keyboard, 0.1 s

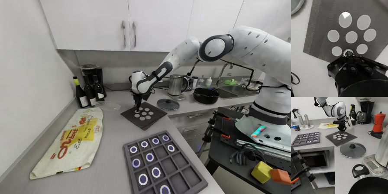R -55 478 666, 2 100 0, -32 0 -95, 0. Camera 498, 1 46 89, 100 -2 0

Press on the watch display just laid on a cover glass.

> x1
